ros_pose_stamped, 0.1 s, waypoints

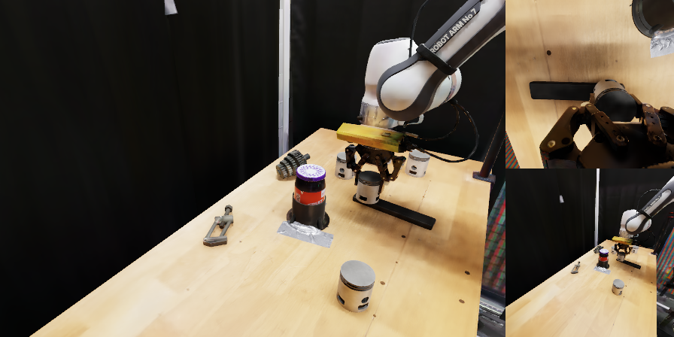R 575 -89 55, -3 1 -100, 100 -6 -3, 58. Camera 412 612 475, 53 -69 -48, -80 -60 -3
pose: {position: {x: 0.5746, y: -0.0894, z: 0.0552}, orientation: {x: -0.728, y: -0.685, z: 0.008, w: 0.014}}
gripper: {position: 0.0580}

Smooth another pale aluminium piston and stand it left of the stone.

pose: {position: {x: 0.5846, y: -0.0909, z: 0.0472}, orientation: {x: -0.731, y: -0.682, z: 0.004, w: 0.004}}
gripper: {position: 0.0175}
